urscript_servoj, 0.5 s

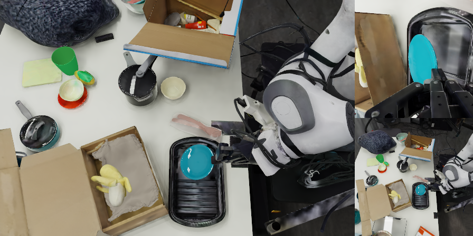R joints 18 -4 18 -157 -111 156 48, 375 230 98, 65 -1 -76, -75 -7 -65, 3. Camera 438 498 854, 6 -46 -89, -100 -7 -3
servoj([0.3064, -0.0768, 0.3093, -2.7472, -1.9350, 2.7304, 0.8309])
rq_move(246)

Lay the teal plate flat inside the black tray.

servoj([0.3122, 0.0600, 0.3157, -2.6215, -2.1494, 2.8040, 0.9065])
rq_move(254)
